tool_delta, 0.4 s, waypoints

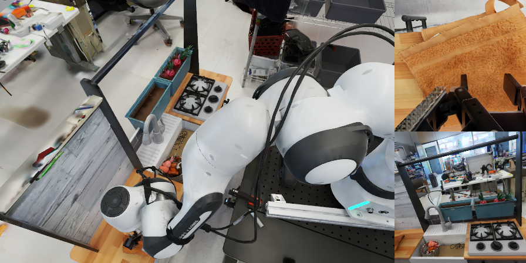R -184 842 150, 0 100 0, -40 0 -91, 50. Camera 1021, 0 83 56, 100 0 0

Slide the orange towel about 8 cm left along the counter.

R500499506500500500501
